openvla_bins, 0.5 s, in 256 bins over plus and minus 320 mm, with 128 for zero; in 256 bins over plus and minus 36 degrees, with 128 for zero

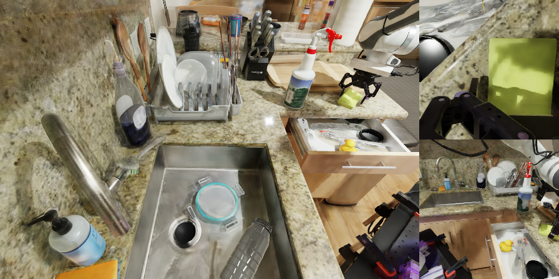R 642 -180 921, -12 80 59, -72 -48 50, 83. Camera 673, 1 -72 -69

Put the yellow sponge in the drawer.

128 128 128 128 128 128 240
